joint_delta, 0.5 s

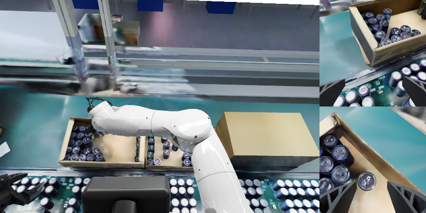R joints -1 -96 -17 -65 117 35 -34, 514 220 238, 50 36 -79, 70 -71 12, 42. L joints 123 -79 -153 -122 2 29 -81, 257 418 227, 75 -28 -60, -37 -93 -3, 90. Camera -29 -38 951, 69 -3 -73, 0 -100 3

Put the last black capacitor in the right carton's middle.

R479448487581480503533499
